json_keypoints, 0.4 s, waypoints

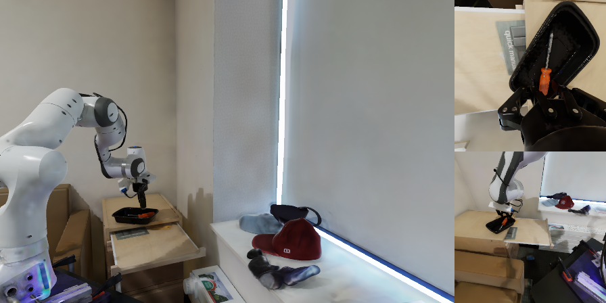R 684 240 63, 17 5 -98, 62 77 15, 44. Camera -376 -806 558, 88 45 -12, 46 -89 1
{"arm": {"points": [663.6, 233.4, 181.5, 664.4, 215.0, 58.6, 704.1, 264.7, 68.2]}}

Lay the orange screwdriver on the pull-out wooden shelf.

{"arm": {"points": [680.8, 233.9, 140.7, 685.1, 217.0, 17.7, 722.7, 267.4, 28.7]}}
